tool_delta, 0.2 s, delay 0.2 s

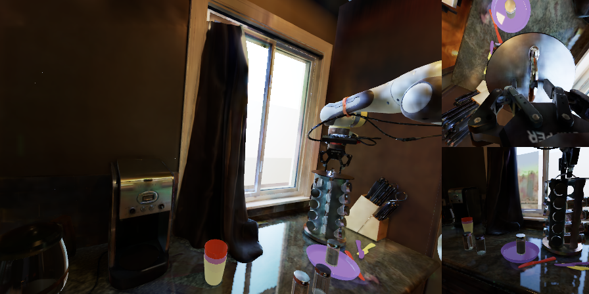R 585 150 886, -1 100 -1, -81 0 59, 58. Camera 501, 1 8 100, 100 -9 0

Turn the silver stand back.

R502501497500500500499
